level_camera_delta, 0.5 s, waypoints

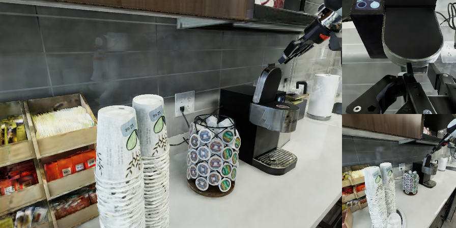R 445 51 813, -40 71 58, -83 -2 -55, 29. Camera 528, 0 31 95, 100 1 0

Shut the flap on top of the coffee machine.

R454510569518500510491
